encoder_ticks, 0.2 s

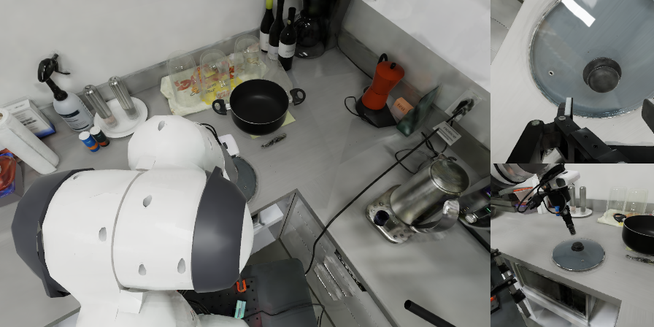R joints -8 7 -7 -149 -35 169 52, 477 -101 132, 21 -16 -96, 53 85 -2, 72. Camera 21 -120 971, 49 -7 -87, -15 -99 -1
1957,2130,1972,349,1648,3973,2636,72

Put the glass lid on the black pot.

1968,2120,1955,331,1599,4008,2673,72
